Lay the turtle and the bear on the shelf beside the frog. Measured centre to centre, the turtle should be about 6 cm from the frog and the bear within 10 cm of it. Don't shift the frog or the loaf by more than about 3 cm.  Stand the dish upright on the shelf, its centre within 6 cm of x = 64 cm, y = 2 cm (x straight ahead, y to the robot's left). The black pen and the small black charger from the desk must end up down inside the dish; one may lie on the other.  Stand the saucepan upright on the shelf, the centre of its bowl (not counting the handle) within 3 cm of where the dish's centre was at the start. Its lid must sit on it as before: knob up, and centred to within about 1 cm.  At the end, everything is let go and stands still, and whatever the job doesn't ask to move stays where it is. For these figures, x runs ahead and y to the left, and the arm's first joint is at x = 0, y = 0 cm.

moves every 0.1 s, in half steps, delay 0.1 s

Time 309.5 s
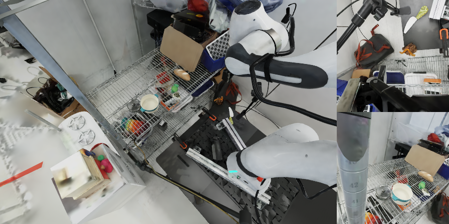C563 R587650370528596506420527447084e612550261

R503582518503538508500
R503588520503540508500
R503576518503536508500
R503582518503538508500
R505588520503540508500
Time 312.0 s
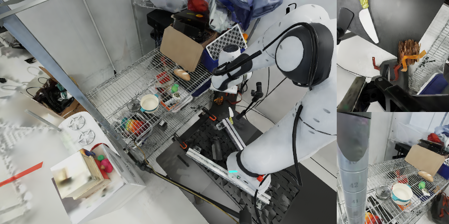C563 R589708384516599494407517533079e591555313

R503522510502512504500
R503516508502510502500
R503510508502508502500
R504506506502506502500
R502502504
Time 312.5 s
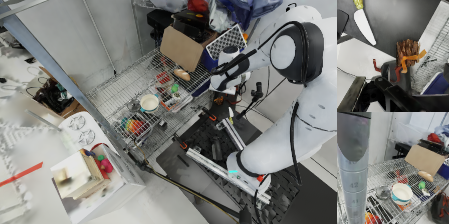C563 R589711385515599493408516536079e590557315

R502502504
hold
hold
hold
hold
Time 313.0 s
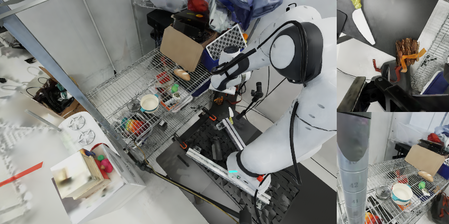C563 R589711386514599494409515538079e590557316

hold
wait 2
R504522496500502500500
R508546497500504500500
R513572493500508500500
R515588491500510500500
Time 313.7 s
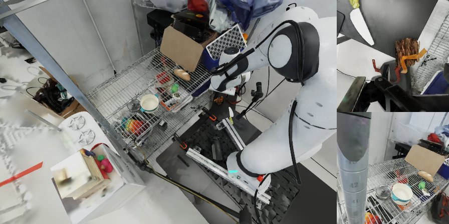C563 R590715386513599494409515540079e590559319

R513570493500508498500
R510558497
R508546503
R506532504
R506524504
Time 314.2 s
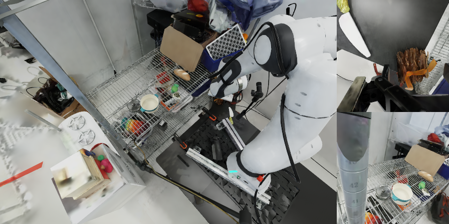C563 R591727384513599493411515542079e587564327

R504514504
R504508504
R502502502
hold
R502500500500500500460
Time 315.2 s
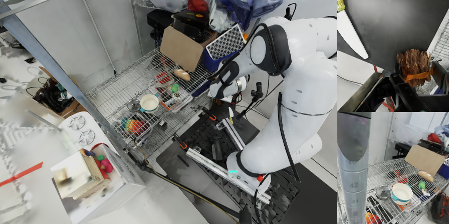C563 R592729385514599493411515543040e587566329

R500500500500500500471
R500500500500500500480
R500500500500500500483
R500500500500500500483
R500500500500500500483
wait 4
R496486502
R490472503
R484452505
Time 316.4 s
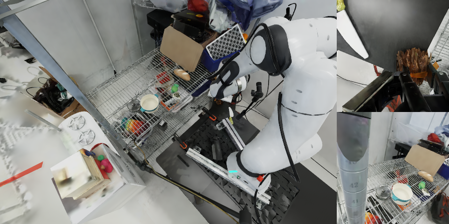C563 R592728385513599494411515543028e587566329

R480436505
R480442497
R485454491
R491470485
R495480482
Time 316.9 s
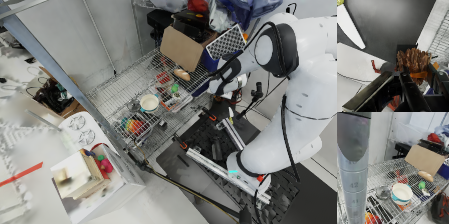C563 R590722388513599496411514543028e587563325

R497486480
R495486484
R497488488
R498492494
R500496498
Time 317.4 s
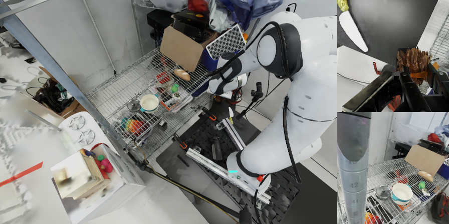C563 R589720386514599493411515543028e587562323

hold
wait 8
R479500515500498500490
R456498525500494500490
R431496539500492500490
R414496548498492500490
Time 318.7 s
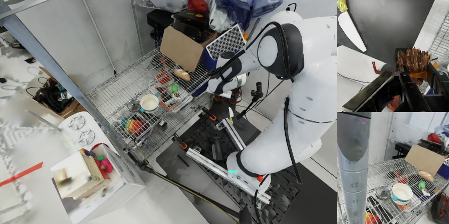C563 R585719387513599494410515541028e586561323

R408498552498492500490
R431504541498494500490
R433506543498494500490
R433506545498494498490
R422504551498492498490
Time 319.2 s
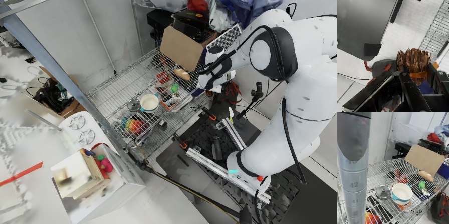C563 R571717394514599495408514536028e582563324

R435504542498494500490
R429504543498494500490
R427506545498494500490
R418504550498492500490
R435506542
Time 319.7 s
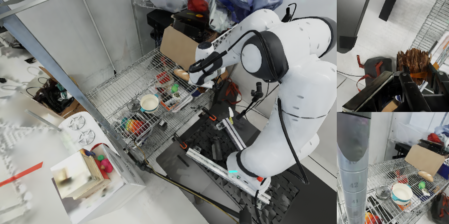C563 R558715401514599496406514531028e577566326

R431508543498494500490
R429508545498494498490
R418506550498494498490
R433506541
R429508545498494500490
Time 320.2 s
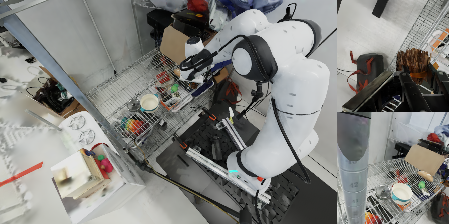C563 R545714408514599496405515527028e573571329

R427508547498494500490
R418506552498492500490
R433508543498494500490
R429510545498494500490
R427510547498494500490
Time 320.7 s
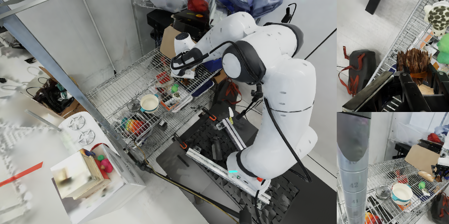C563 R532712414515599497404515523028e568576332

R418508552498492500490
R433510543498494500490
R431510545498494500490
R426512549498492500490
R418510554498492500490
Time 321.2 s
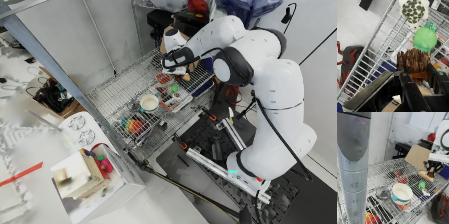C563 R520711421515599498403515519028e563583335

R414516556496490500490
R414524556496488502490
R432546549498490502490
R451566543498492502490
R472582530498494500490
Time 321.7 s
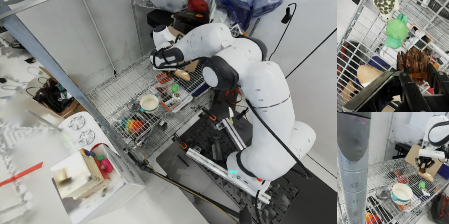C563 R506712428515599499402515514028e557594339

R486590521496494500490
R495590516496494502490
R497586516498494502490
R497564516
R497558518
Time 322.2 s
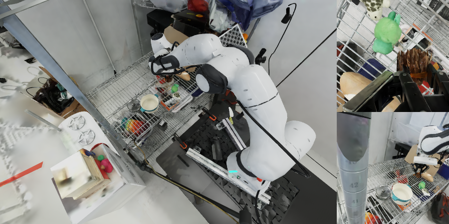C563 R505726428517599497402517512028e554605342

R497552518502496504490
R497550518502496504490
R497544518502496504490
R499542516502496504490
R499538516502496504490
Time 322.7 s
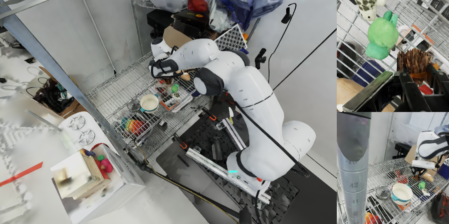C563 R504732428517599497402517511028e554610343

R499538516502496504490
R499536516
R499534516
R501534516502498504487
R501530514502498504487
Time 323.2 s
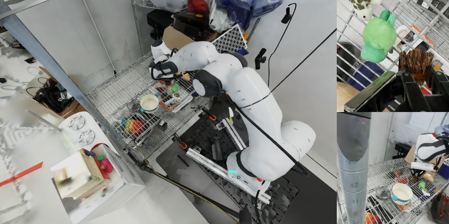C563 R504735428517598497402517511023e553612343

R501526514502498504487
R501522514
R501518514
R501518514502498504537
R501516514502498504537
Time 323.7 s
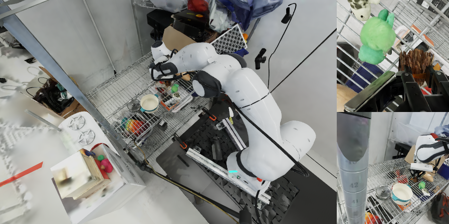C563 R504736429517599497402517511024e553614344

R503516512502498504536
R501512508502498504527
R500506504500498502519
R498506498500500502510
R496504496
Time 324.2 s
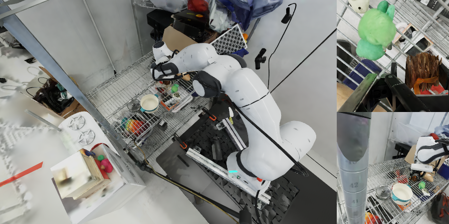C563 R505738431515599498402515510061e554615344

R496502496
R498502496
R500502496
R500502496
R500502496
R500502496
R500502496
R500502496
R500502496
R500502496
R500502496
R500502496
R502502496
R502502496
R502502496
R502502496
R502502496
R502502496
R502502496
R502502496
R502476496
R502450496
R497408482
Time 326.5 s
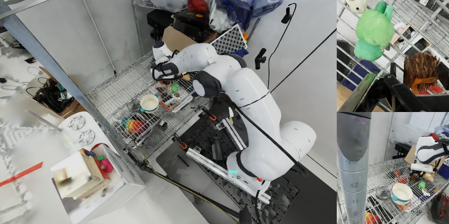C563 R504738430514599498402514510061e554613344

R496364472
R494360447500502500500
R493374423500502502500
R497398402498504502500
R506430418
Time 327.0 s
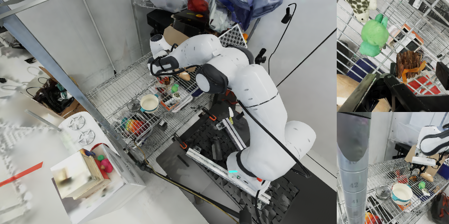C563 R498722424511599499401511510061e555601340

R506450416500504502495
R502462414500504504495
R497468406502506506500
R499468424502506506500
R498464422502506506500
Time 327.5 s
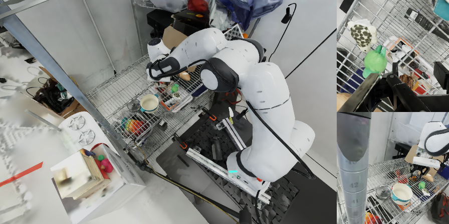C563 R495719409509600498401509510055e555589334

R496462417502506506500
R492464411502506506500
R495464427502506506500
R495464427502506506500
R497464432502506506500
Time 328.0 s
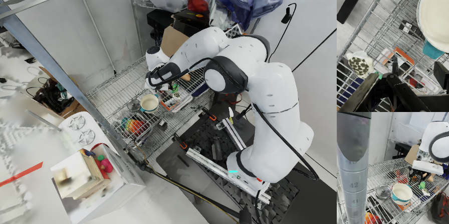C563 R491719394505600498401505512055e555582328

R497466436504506506500
R496466442504504504500
R499468456502504504500
R502468466502504504495
R504468476502504504495
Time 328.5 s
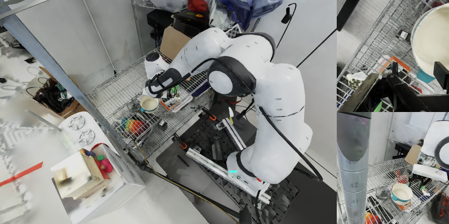C563 R488718383502600499401502513054e555577324

R503470480502504502500
R503470482
R501470484502504502500
R499472484502506502500
R499472486502506504500
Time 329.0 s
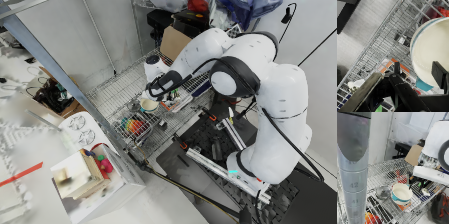C563 R488717379501600499401501513050e556575322

R501472488
R502472494
R504472500
R506472504
R506472506
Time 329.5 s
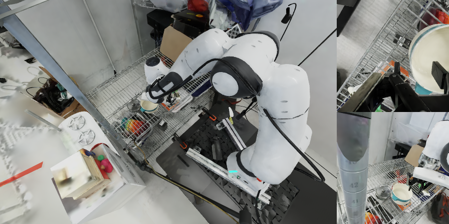C563 R487717377500600499401500514050e556574321

R504472506
R504472506
R506476506
R508482505
R508492503
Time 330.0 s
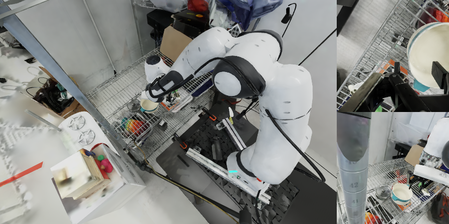C563 R487714378498600500401498515050e557573320

R506498498
R502504498
R500504498
hold
hold
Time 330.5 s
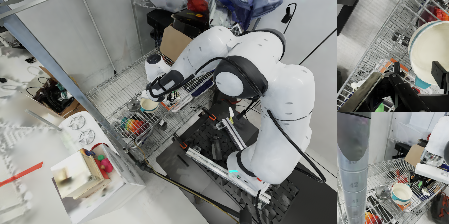C563 R488714377499600500401499515050e557572319

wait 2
R498502502
R496502504
R496502504
R496524506
R496548506500498500500
R495576508500496500500
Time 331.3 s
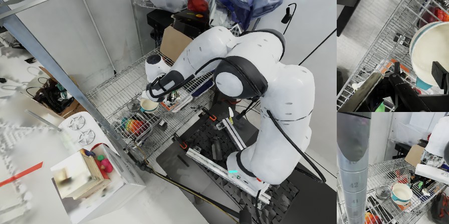C563 R488715377500600499401500515050e556573320

R491594511
R489578515504494502500
R487566515504494502500
R487554515504494502500
R487540515506494504500
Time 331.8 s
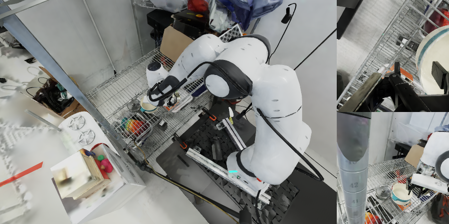C563 R489727377501600497401502516050e553580324

R487532515506494504500
R489524513506494504500
R491516511504494502500
R491512511504494502500
R491508511504494502500
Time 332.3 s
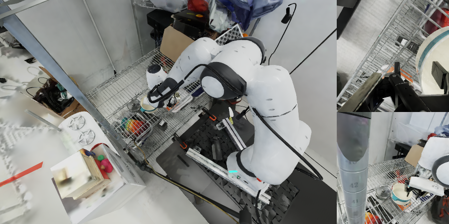C563 R488730377501600498401501515050e551582325

R493508510504494502460
R493508510504496502460
R495508508504496502460
R496508506504496502462
R498506504504498502471
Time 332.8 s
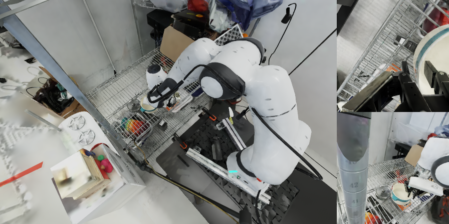C563 R488731378500600499401500514020e551583325

R500502502502498500480
R502498502500500500489
R502498500500500500495
R504500496
R506500496
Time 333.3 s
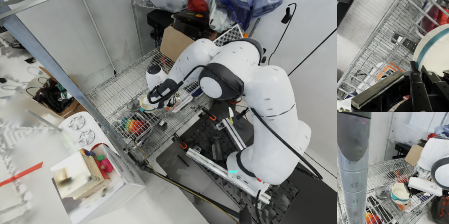C563 R487731379499600500401499513005e551583325

R506500496
R506500496
R506500496
R506500496
R514488497
R522476500
R532458500
R542444503
R534450500
R520456499
R508466495
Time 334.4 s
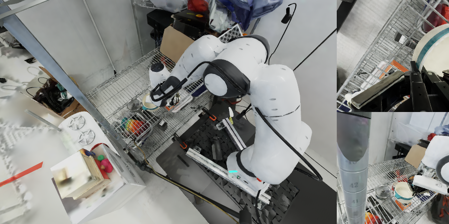C563 R492727380499600500401499514004e553580325

R503476492
R500480494
R498480496
R498482496
R498484496
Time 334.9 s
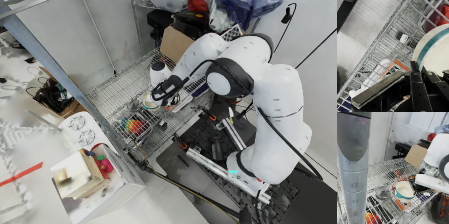C563 R492725380499600500401499513004e555578324

R498490496
R500498496
hold
R500504500
R498504502
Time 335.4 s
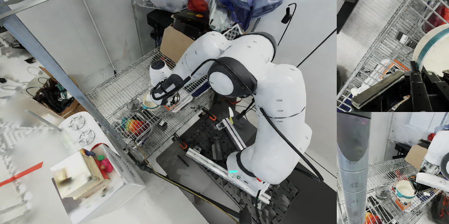C563 R493724379500600500401500513004e555577323

R498504502
R498502502
R496502502
R496502502
R496504502
R496504502
R511504521500506500496
R523504542500512500496
R538506565500522500496
R545508577500526500496
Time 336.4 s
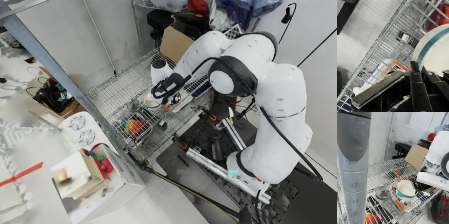C563 R495724382499600500401499517004e556577324

R545510577500528498496
R528512556500520498496
R519520543500514498496
R510524535500510498496
R510526533500508498496
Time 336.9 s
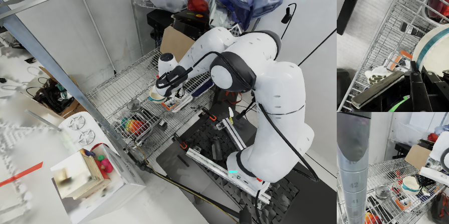C563 R502725392499600500404499527004e559579328

R510526531500508498496
R506526525500506498496
R501526518
R497528514
R495528512
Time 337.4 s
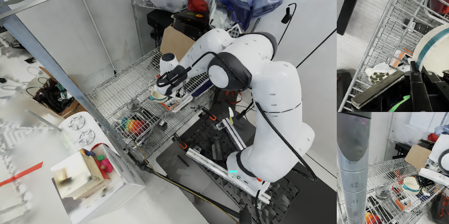C563 R504728395499600499404500529004e558581330

R495526512
R495524512
R495518512
R495514512
R495514512
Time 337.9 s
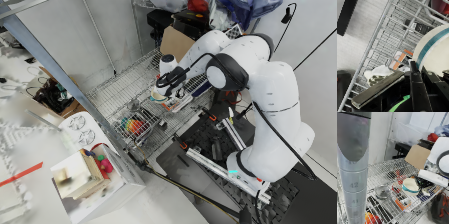C563 R504730395500600499404500529004e557583331

R495514512
R495514512502502500528
R497514510502502500528
R498514506502502500526
R498508504502500500517
R496500502502500500509
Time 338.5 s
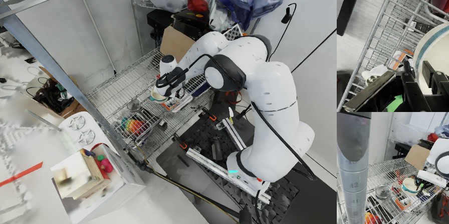C563 R504733396500600499405500530032e557585332

R496494500
R498492500
R500492498
R504494498
R504494498
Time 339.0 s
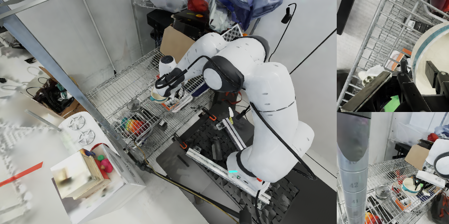C563 R503733397500600500405500530032e556585332

R504494496
R502494496
R502494496
R502496496
R504498494
R504498494
R504500494
R502500496
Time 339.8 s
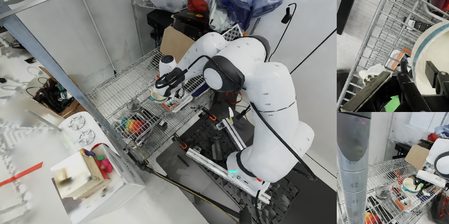C563 R503732397500600500405500530032e556585332

hold
hold
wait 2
R500474500502498500500
R500448500
R484406499506494498500
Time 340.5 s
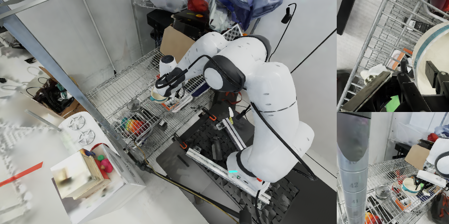C563 R503730397499600500405499530032e557583330

R468376496506490498500
R447392490508486495506
R433420487509486493506
R425454489511486491500
R444484498509490493500
